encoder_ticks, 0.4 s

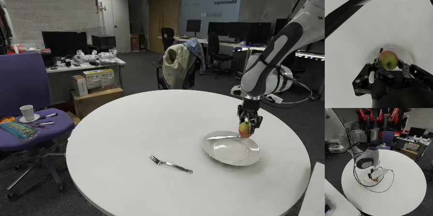R joints -29 17 0 -137 -2 155 -86, 436 -247 90, -1 -2 -100, -85 52 0, 65. Camera 179 568 566, 63 -64 -43, -72 -70 0
1720,2238,2043,489,2020,3807,1073,65

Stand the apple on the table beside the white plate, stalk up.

1663,2298,2037,584,2059,3768,1020,25
